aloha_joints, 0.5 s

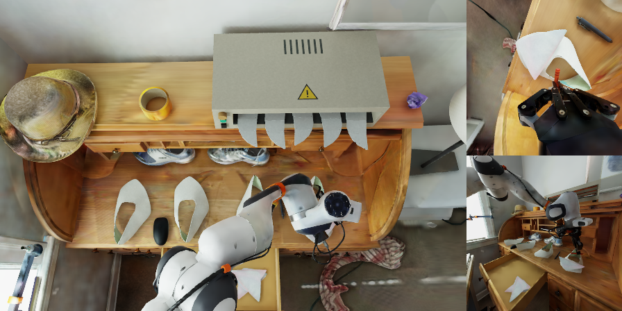R joints 2 52 -45 -92 50 139 -12, 605 -430 243, 17 -16 -97, 78 63 4, 9. Camera 335 -145 1435, 34 8 -94, 16 -99 -2
[0.038, 0.905, -0.779, -1.614, 0.878, 2.433, -0.212, 0.10]

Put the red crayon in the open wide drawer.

[0.398, 0.751, -0.951, -1.998, 0.809, 2.546, 0.090, 0.00]
